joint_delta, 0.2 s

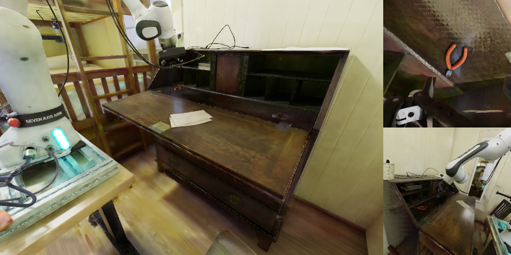R joints 2 13 2 -125 45 162 -85, 657 43 144, 44 25 -86, -71 68 -16, 88. Camera -74 -659 282, 69 54 -47, 61 -79 -2

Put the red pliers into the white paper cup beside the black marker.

R502532503504533518554500
